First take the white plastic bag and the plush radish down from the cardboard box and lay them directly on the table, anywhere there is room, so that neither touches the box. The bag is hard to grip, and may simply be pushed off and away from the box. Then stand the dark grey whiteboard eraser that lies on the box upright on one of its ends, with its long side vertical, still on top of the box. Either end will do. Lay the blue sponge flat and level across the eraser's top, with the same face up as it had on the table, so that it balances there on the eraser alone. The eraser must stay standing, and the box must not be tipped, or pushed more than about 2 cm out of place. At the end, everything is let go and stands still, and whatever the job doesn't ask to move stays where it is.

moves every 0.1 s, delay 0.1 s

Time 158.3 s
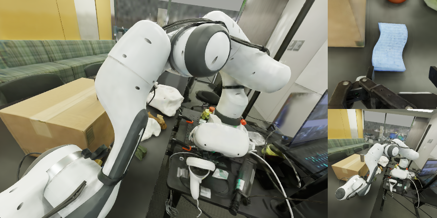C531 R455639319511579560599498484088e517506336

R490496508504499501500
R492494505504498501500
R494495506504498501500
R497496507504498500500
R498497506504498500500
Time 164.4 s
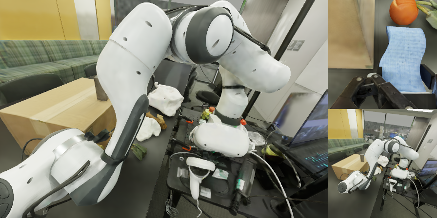C531 R452627328509577564599500485064e518496339

R521398508
R521398515
R520401520
R516405528499498498490
R513408533499498498490
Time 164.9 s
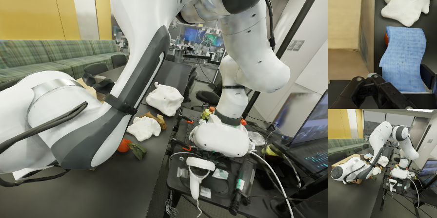C531 R456588331509576564599502484064e529469346

R508412539499498498490
R505415543499497499490
R500420549499497499490
R497424553499497499490
R490435562499498498490
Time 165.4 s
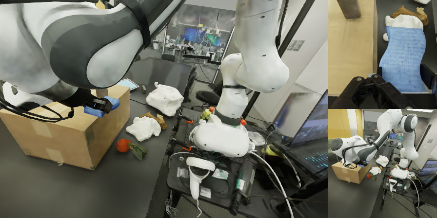C531 R455557346509577564599502484064e541453355

R484445568
R477462572
R472474574
R472485560500497499490
R472490546500496500490
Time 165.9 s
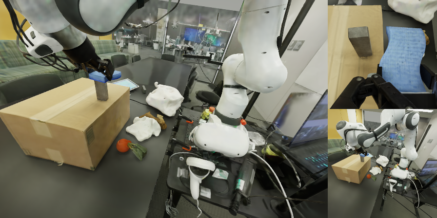C531 R449542373512577562598499482064e547447362

R478493525501495501490
R482495510501495501490
R485496501501495501490
R486497500501495501490
R486497500501495501490
